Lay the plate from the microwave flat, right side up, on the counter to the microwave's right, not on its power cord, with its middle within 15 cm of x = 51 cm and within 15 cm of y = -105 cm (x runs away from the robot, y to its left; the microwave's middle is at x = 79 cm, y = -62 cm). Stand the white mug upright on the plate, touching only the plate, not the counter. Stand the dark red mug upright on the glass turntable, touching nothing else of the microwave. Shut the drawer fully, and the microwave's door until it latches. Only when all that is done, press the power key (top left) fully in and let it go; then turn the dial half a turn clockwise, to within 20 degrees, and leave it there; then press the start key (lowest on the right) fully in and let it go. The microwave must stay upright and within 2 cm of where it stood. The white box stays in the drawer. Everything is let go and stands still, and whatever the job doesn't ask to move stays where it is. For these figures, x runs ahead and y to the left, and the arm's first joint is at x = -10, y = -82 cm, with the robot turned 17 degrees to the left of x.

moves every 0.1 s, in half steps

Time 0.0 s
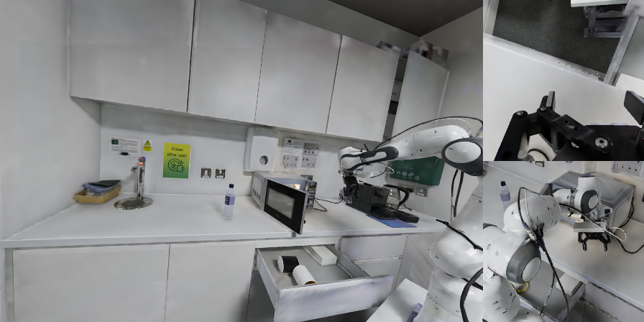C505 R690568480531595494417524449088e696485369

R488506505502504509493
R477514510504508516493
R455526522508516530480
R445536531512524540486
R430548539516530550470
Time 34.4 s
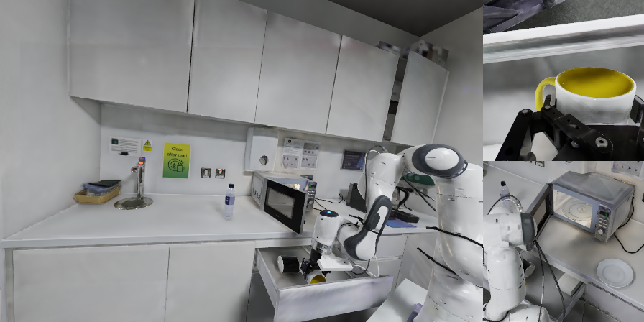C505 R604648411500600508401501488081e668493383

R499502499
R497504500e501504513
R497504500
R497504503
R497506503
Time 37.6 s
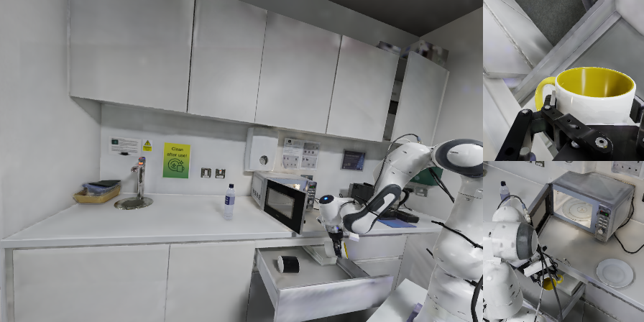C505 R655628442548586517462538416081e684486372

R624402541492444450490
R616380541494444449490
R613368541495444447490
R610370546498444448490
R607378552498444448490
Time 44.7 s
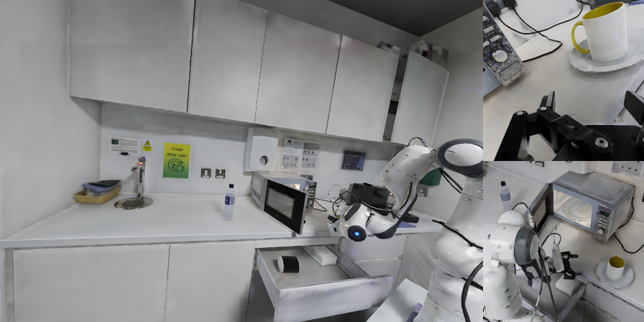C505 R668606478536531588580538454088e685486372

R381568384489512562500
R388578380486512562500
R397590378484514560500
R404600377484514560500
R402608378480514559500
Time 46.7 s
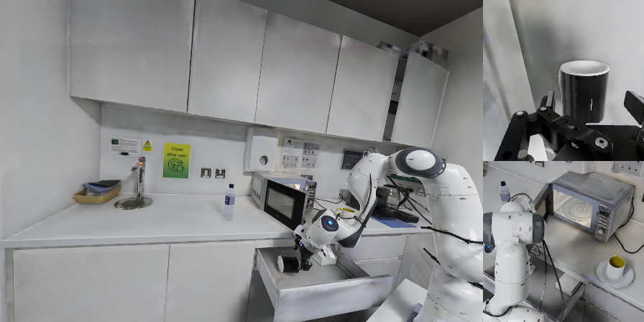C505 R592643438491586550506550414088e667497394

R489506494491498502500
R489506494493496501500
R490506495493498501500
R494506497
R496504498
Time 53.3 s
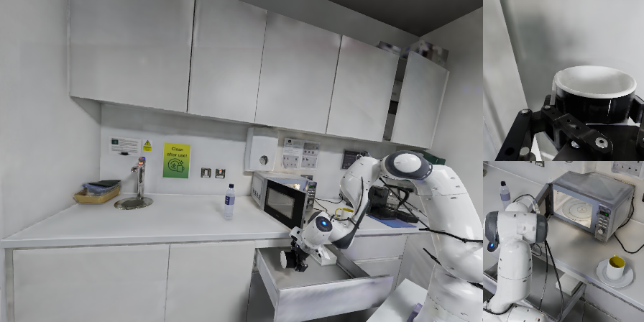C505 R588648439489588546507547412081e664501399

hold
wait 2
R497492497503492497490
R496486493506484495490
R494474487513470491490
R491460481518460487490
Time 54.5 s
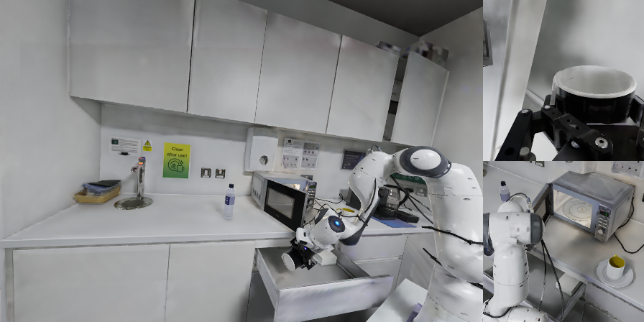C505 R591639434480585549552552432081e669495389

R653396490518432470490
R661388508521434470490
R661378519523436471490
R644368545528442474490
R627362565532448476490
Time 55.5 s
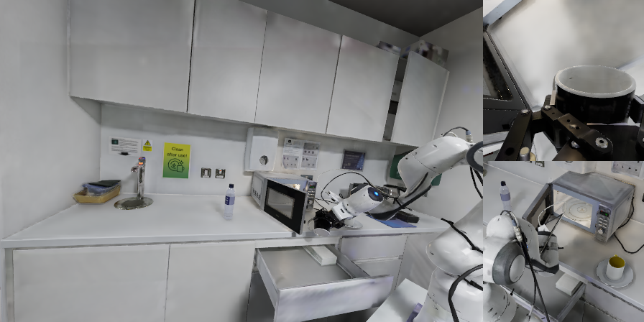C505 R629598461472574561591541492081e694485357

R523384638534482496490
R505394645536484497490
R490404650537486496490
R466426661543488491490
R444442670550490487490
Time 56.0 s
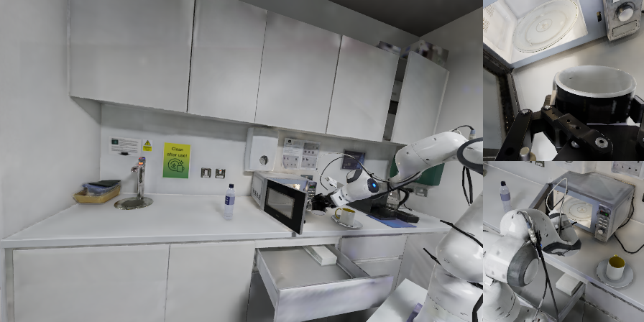C505 R632578487469557576593535512081e697485366

R414470667556492484490
R393492662559494482490
R378516651562496479490
R370530643563496477490
R370536640559496479490
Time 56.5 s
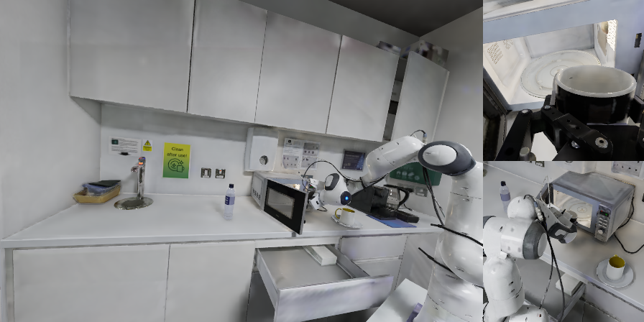C505 R614577514473528592596516524081e682489384

R377534641553496478490
R398526650542498484490
R415518656530498489490
R433510655520498492490
R446504652512498495490
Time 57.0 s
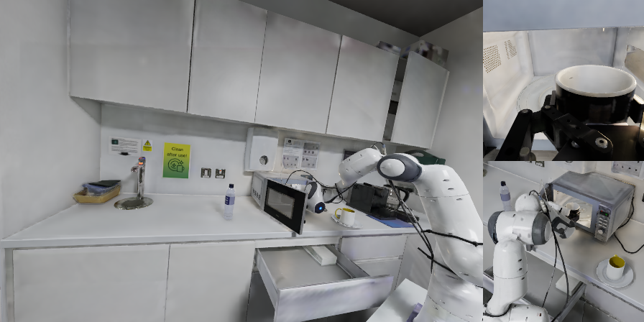C505 R597582538474511596597503526081e664503403

R458506635507498496490
R465512619504498496490
R468518602
R470524589
R476528568
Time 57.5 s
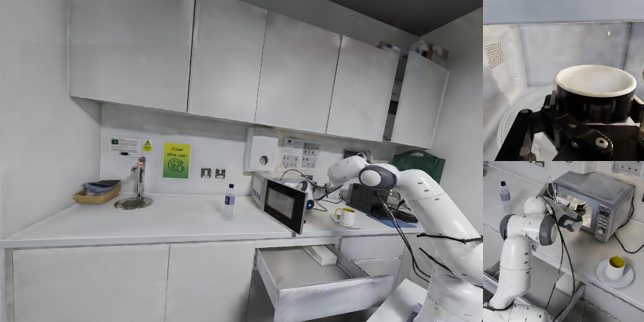C505 R592584556474508596597502526081e659515414

R481530553
R487528536
R492526524e480534513
R495518515e484522506
R498508510
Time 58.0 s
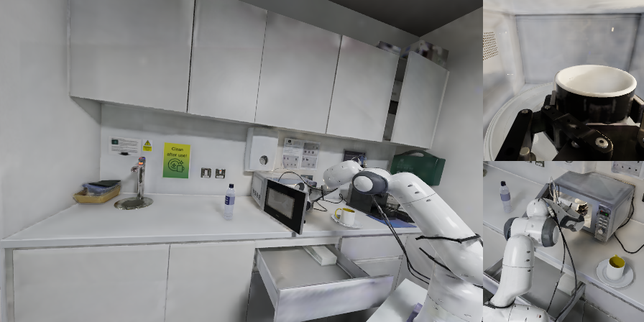C505 R591588561474508596596500526081e656521418

R497506506
R498506504
R498506504
R498506504
R497506503
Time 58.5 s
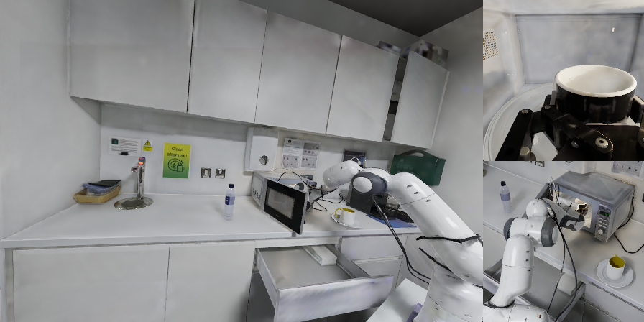C505 R591588562474508596596500527081e656522418

R499506501
R499506501
R500506500
R500506500
R501504499
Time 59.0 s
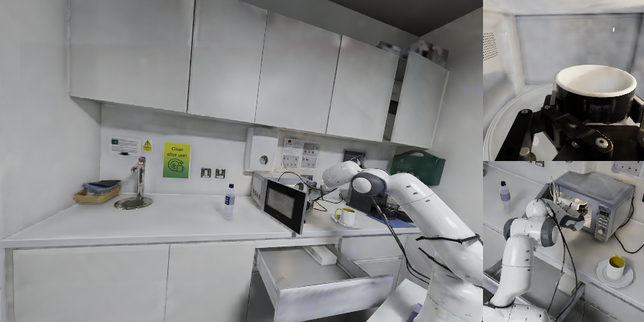C505 R590588562473508596596501527081e655523418

R500504497
R500504497
R500504497
R500504497
R500504497
R500504497
R500504497
R500504497
R500504497499498499514
R501504499499498499507
R500504497499498499507
hold
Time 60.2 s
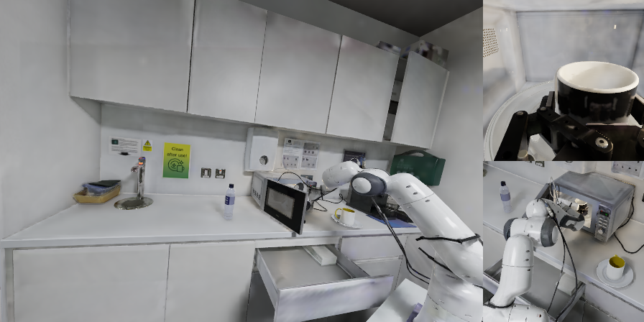C505 R590589561473509596596500527088e655523418

R501496501
R503494503
R503494503
R503494503
R503494503
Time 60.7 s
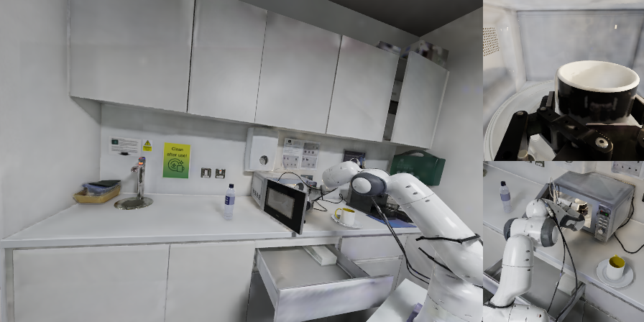C505 R590589562472509596596500528088e655523418

R503494503
R501494501
R507490478
R514488453
R522486423
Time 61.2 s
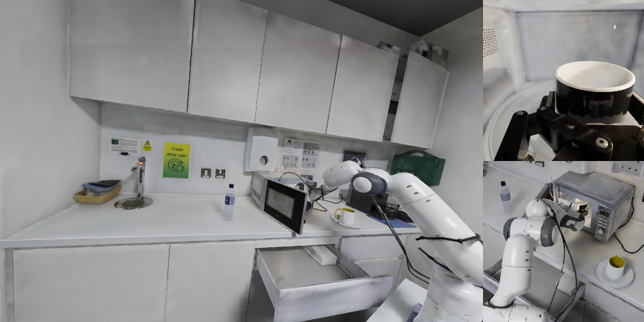C505 R591589560472509596596500528088e656521417

R527482399
R545488378494502500488
R562496366489504499488
R586506351480506499473
R605512339475508499482
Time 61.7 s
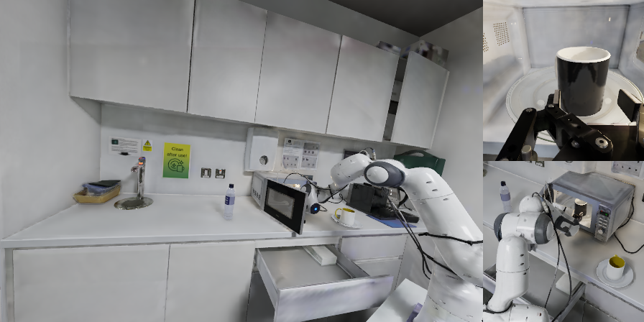C505 R597590542473516595596502528070e661508407

R617518331472510499465
R622522324469510499475
R615524320467512500469
R609524317466510498479
R591524312470510497474
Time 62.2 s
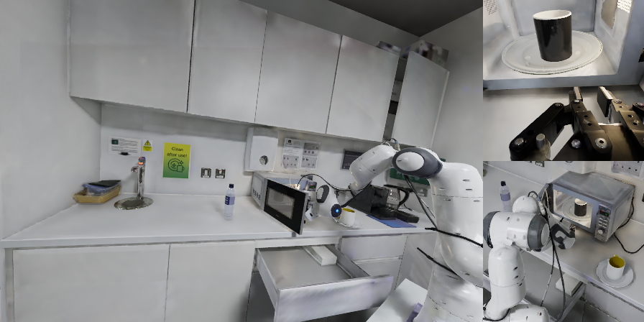C505 R616597514477534591597507522025e674494392

R577524311472510496484
R554524307476508495480
R537526306478506493487
R515526308482506492490
R499526312486506494500
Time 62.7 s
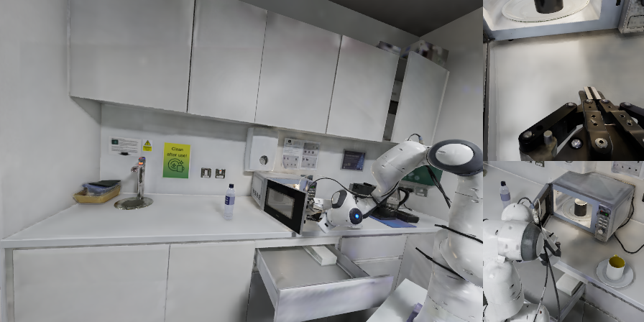C505 R621605481481550585598509516001e685487377

R484524319490506492500
R477524326495506491500
R474524332496506490500
R472524336496506490500
R474526337493504490500
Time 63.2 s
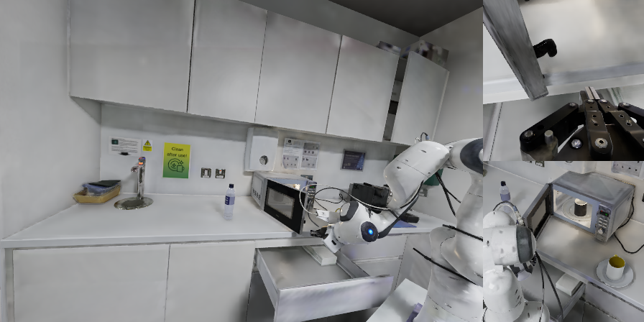C505 R613613447485556581599508513000e688485367

R476526340493504490500
R481526342491504490500
R482528341489502488500
R485528341486502488500
R488532341484502488500
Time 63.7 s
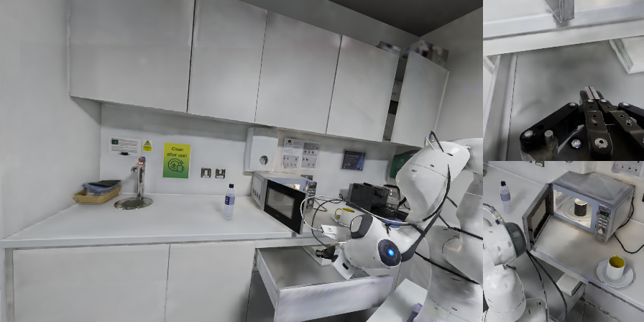C505 R607619414487564576599506511000e686485362

R489536340482502486500
R486540339481500485500
R483544348481500485500
R480550356482500486500
R483576407486502488500
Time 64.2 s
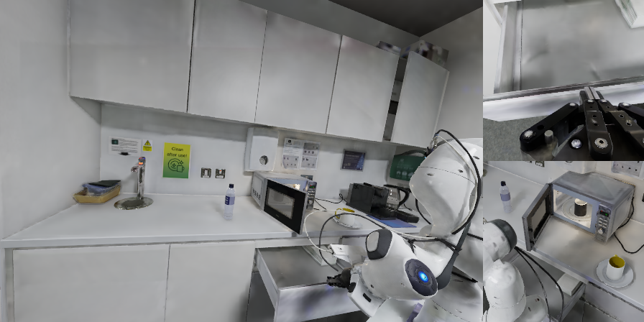C505 R604627385489573567599504512000e681486359

R488600454492502488500
R483590529499508490500
R471572584505510493500
R459544624509514495500
R455524644510514496500
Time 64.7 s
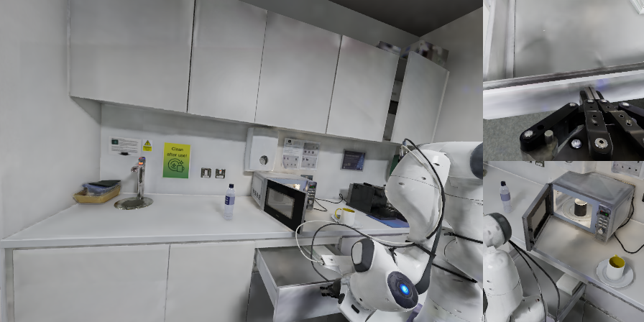C505 R601639390493574567600501509000e666491364

R451510661516514496500
R452502673517516498500
R452500673519516497500
R452500670517514495500
R452500668517512495500
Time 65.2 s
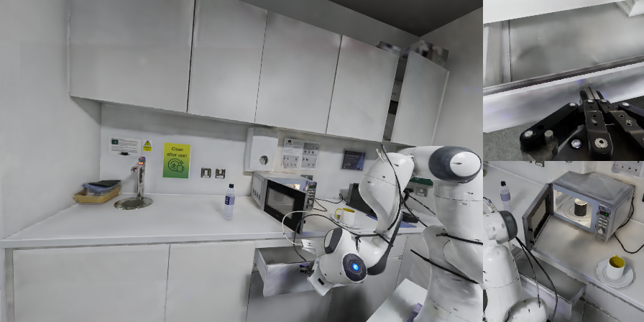C505 R594640418498568573600502500000e657496373

R451500666517510495500
R452500655516510494500
R454500645516508494500
R460500620513506494500
R466500596510504493500
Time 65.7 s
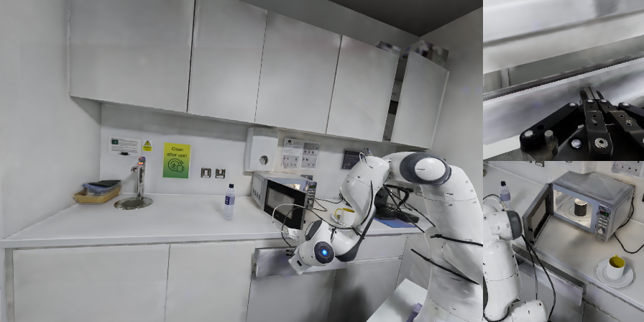C505 R588639443503563578600503494000e651501382

R474500572507502493500
R479500557505500493500
R482500549505498493500
R485500549505498493500
R485500549502498493500
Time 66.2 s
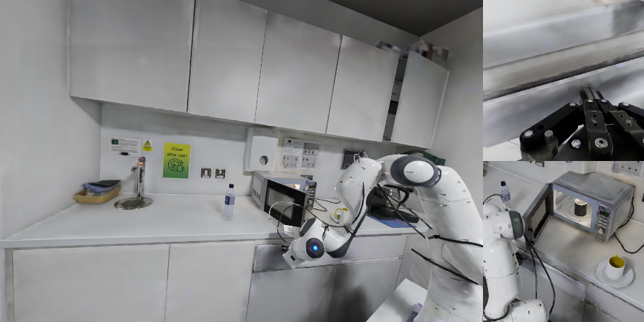C505 R585639451504561579600503492000e649504385

R485500552502498493500
R485500552500498494500
R485500552
R487500542
R489502532
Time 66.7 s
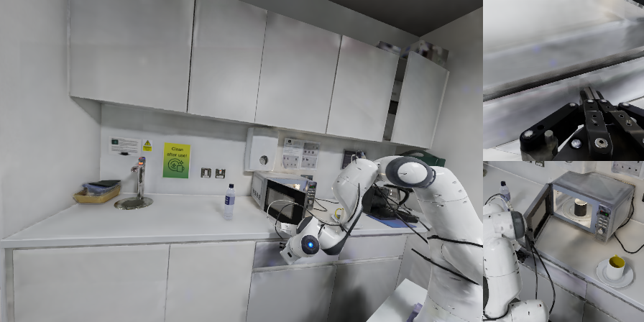C505 R584639456505560580600502492000e648505386

R492502524
R493502520
R493502520
R493502520
R493502520
R493502520
R496496496
R501488472
R503460446500498494500
R506432424500502494500
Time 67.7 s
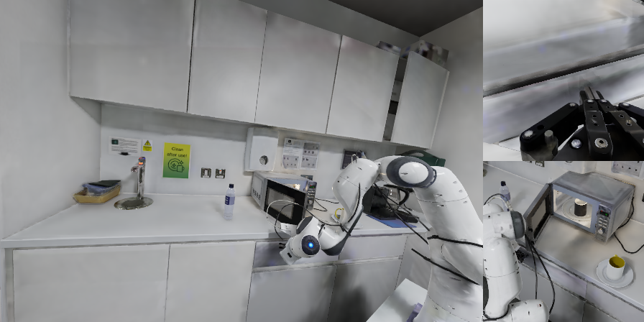C505 R583638453504560580600503493000e649504385

R507382431503506494500
R507344448505510493500
R505320476506514492500
R506314495506516492500
R508328515505518493500
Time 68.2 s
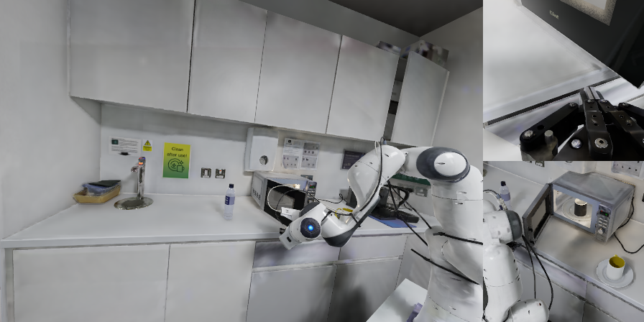C505 R580610448510556582599503486000e659495377

R507346529503520492500
R529388541503516492500
R549424548500512492500
R576464550499506490500
R594486550498502491500
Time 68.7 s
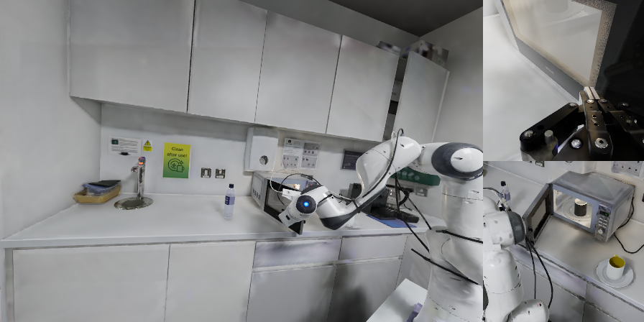C505 R585591458518552584597503477000e668491374

R603496547499498493500
R604498546499492493500
R612498558500490494500
R616498568502488496500
R617498581501486499500
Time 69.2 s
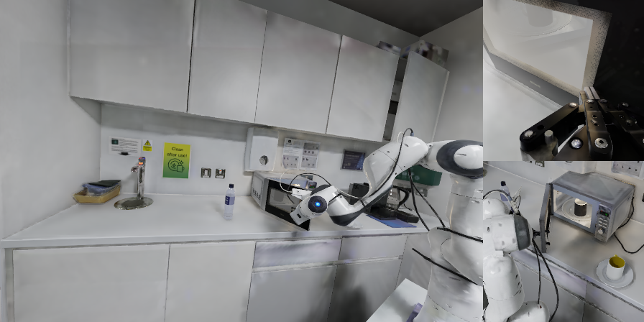C505 R603590471517548586598500480000e676488374

R613500589503486500500
R603500595503488500500
R593500599503488500500
R578502607504488499500
R567502615504488499500
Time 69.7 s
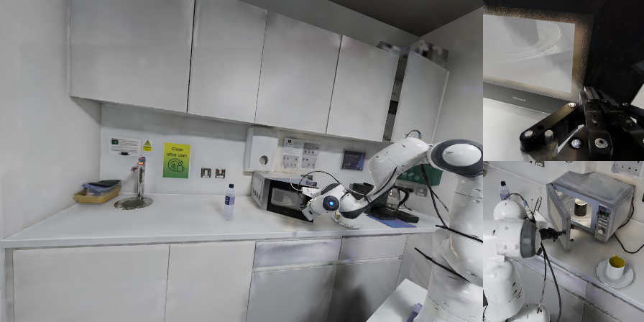C505 R622589492511543590599500488000e683487377

R552506623504488499500
R536508635503488500500
R520512641504490502500
R509514646506490500500
R497516630504492499500
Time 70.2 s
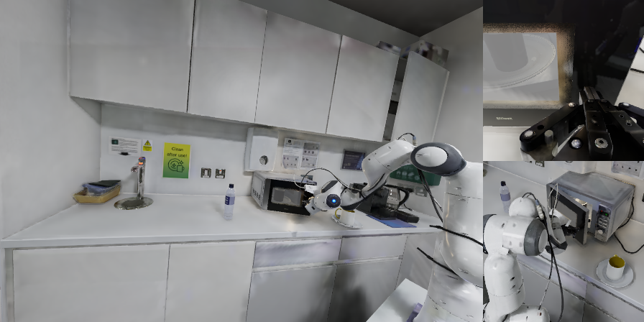C505 R631588516505538592600500495000e680490386

R490518614501492499500
R484516590500494500500
R483514570
R485510554
R486508547
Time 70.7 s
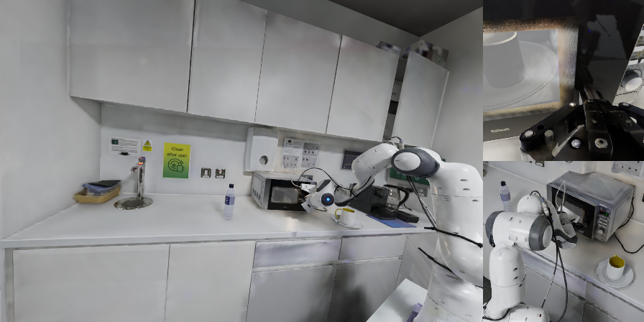C505 R630589529503537593600500497000e675494395

R487508545
R489508545
R489506545
R491506549
R489506545
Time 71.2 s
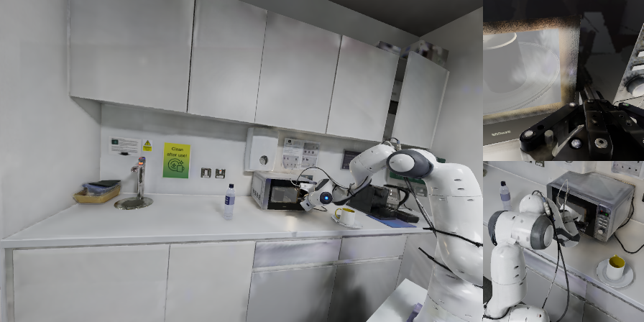C505 R629590533502538593600501497000e673496397

R491504541
R491504535
R493504531
R493504528
R495504524
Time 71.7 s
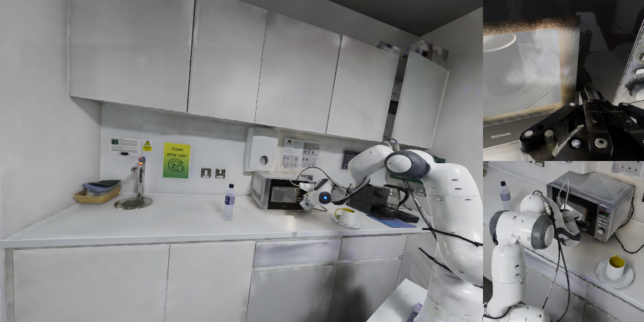C505 R629590534502537593600501497000e673497398

R499500499
R504498472
R514490444500496492500
R524482419502494485500
R535470428507490464500
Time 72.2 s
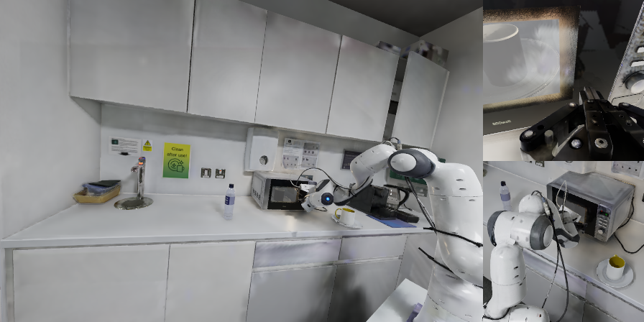C505 R630590529501538593600497500000e674495396

R542462445512488445500
R548458464516482426500
R554458476518480413500
R556460481519478405500
R556458484519478399500
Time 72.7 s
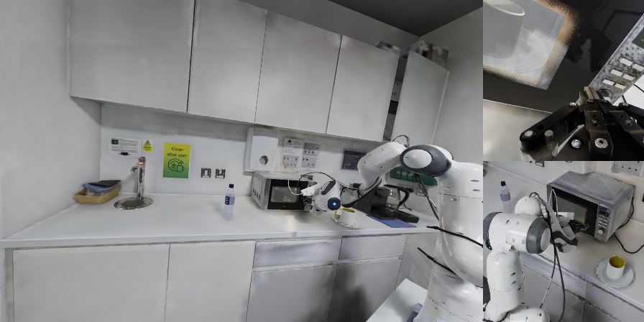C505 R637584526504526596587451510000e679491390

R556458484520476398500
R555456483520476398500
R552456483520478400500
R550456481520478403500
R543460482518482413500
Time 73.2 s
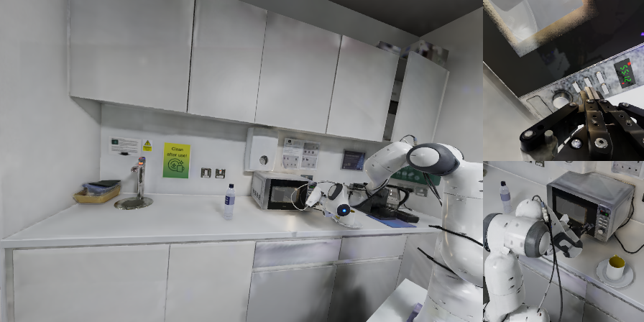C505 R646578525500513599540409512000e682490387

R542464484515484421500
R535468485513488437500
R530472486511490447500
R526476487510494461500
R522480488508496471500
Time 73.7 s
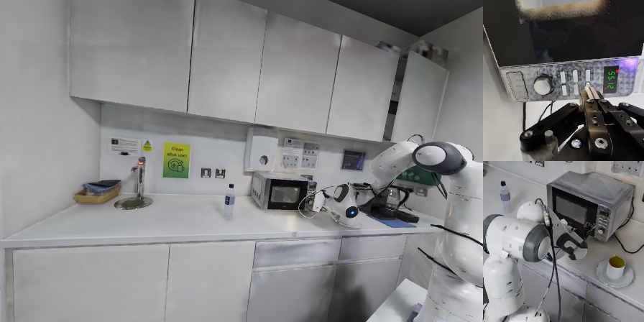C505 R650575524494508600507401508000e686488384

R516484491507498480500
R513486491506500486500
R512488492505502490500
R512488492503502492500
R512488492503502492500
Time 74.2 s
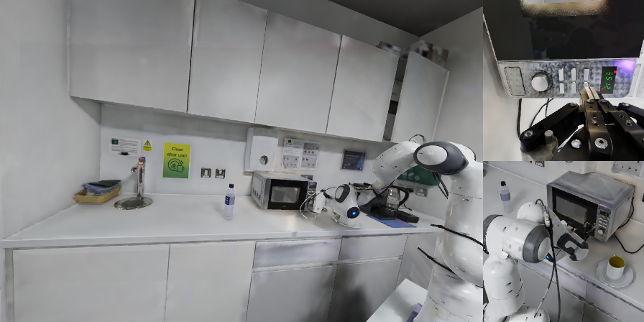C505 R650574524493507600502400507000e687488384

R510490493503502494500
R509492495
R506496497
hold
hold
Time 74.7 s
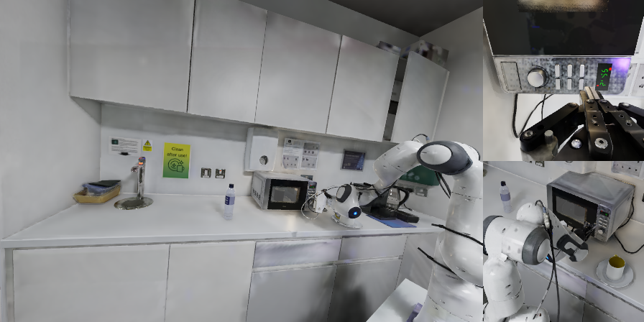C505 R651572523494505600500400505000e688488383

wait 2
R496506525
R491510549
R487512566
R482520578
R480524570
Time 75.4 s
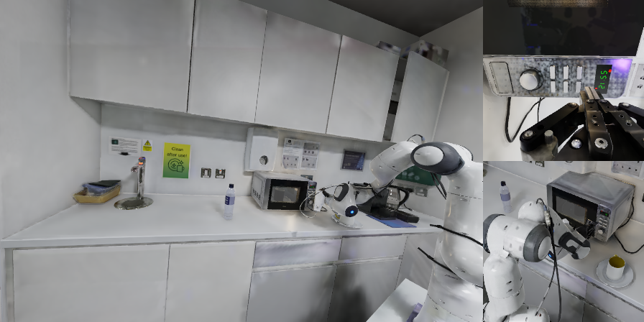C505 R651571529495503600499400503000e685489386

R480526561494498503500
R482526552494496503500
R482522546493496504500
R484520539493496504500
R484518536493496504500
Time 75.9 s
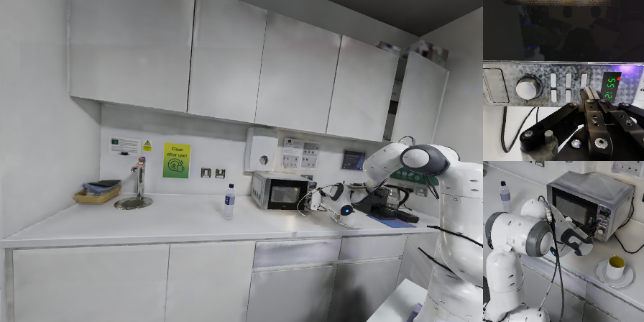C505 R650572535495503600498400503000e682491390

R486518532493496504500
R486518529493496504500
R486520526493496504500
R486520526494496503500
R486520526494496503500
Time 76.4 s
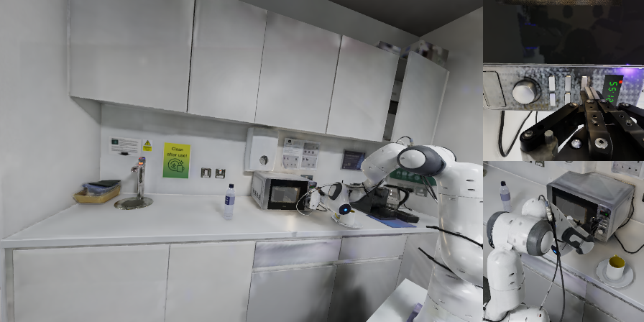C505 R650572537495503600498400503000e680492392

R486520529493496504500
R484520530493496504500
R484520530493496504500
R486520526493496504500
R488520522493496504500
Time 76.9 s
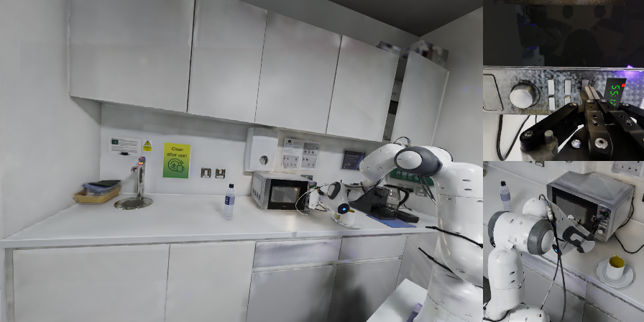C505 R649572539495503600498400503000e679492393

R488520519494496503500
R488520519494496503500
R488520519494496503500
R489518518494496503500
R489518518494496503500
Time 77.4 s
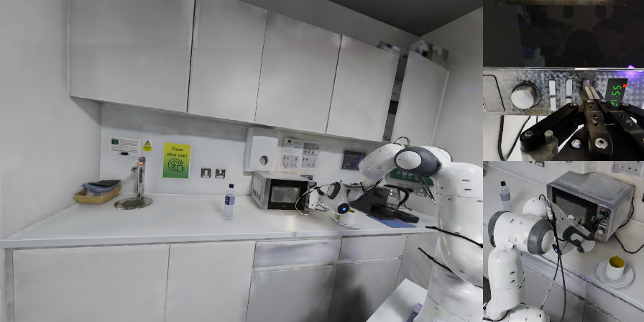C505 R649572539495503600499400503000e679493393

R489518518494496503500
R496516493496496501500
R503516468496496501500
R511548452493496501519
R516580437492498500519
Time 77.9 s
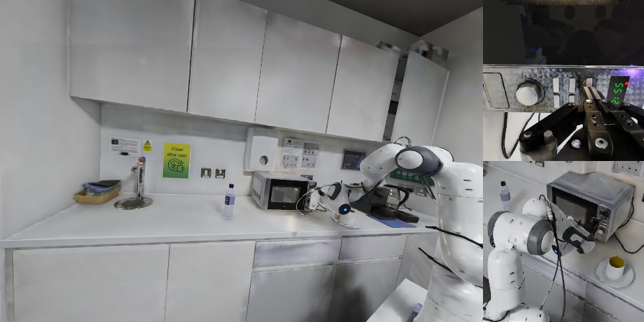C505 R650575537495505600499400505007e680492393

R515604446492498500535
R507606464496498498526
R495588488499496501524
R487572506500496500514
R479546524501496501506
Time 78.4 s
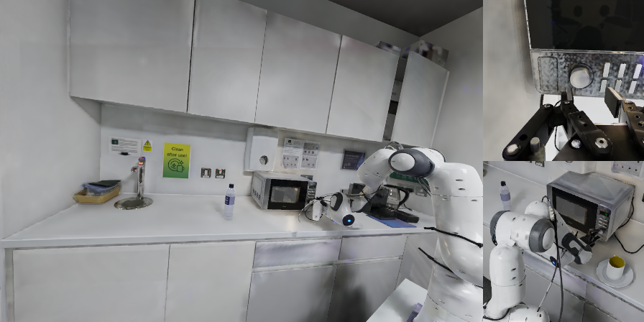C505 R654592532496510599497401510046e676495397

R476526538
R475510544
R477506543
R482508530
R486512521
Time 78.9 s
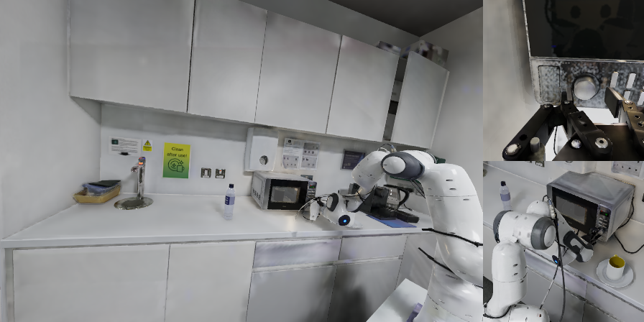C505 R651593537495508600497400508046e673498400

R491512514
R492512510
R493510507
R493510507
R491510505497496503460
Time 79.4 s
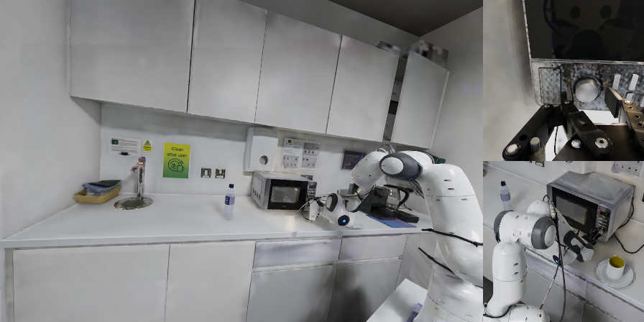C505 R651593538494508600497400508045e673498401

R493508504496498501460
R494506503497498500460
R496502501500500500467
R497502500500500500471
R497502500500500500471
